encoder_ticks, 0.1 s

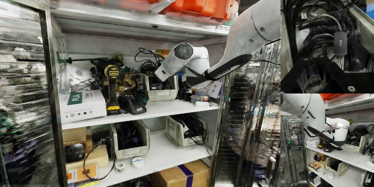R joints -5 27 -1 -82 -86 166 -87, 870 -78 164, 87 -34 -37, -38 -93 -4, 54. Camera 152 433 240, 87 -44 -21, -45 -89 2
1987,2361,2033,1109,1068,3940,1060,54

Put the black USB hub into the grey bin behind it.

2009,2265,2025,999,1017,3914,1124,69
